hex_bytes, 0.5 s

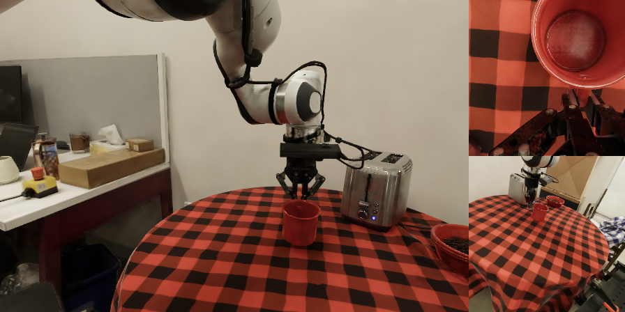R 173 300 668, -2 99 -11, -99 0 15, 13. Camera 384, 0 24 97, 100 -1 0

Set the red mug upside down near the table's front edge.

8C776D70F828584BE3FFF
